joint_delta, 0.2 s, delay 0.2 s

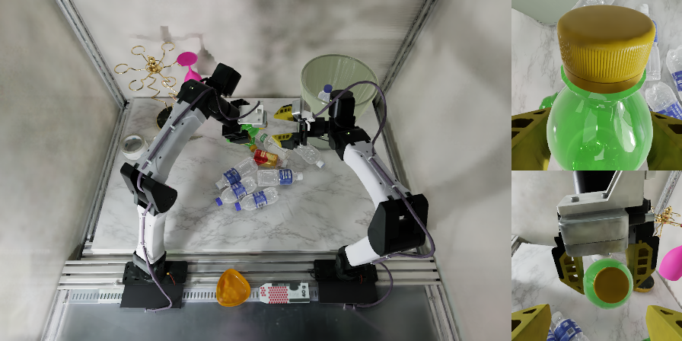R joints 13 86 71 -9 -69 -34, 341 -74 332, 14 98 -14, 97 -11 20, 62. L joints -32 118 136 -78 18 60, 372 5 285, 22 -51 -83, -96 5 -28, 58. Camera -166 -6 965, 50 -1 -87, -1 -100 1

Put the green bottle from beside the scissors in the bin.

R539518504562567563501 L501498499502499499490
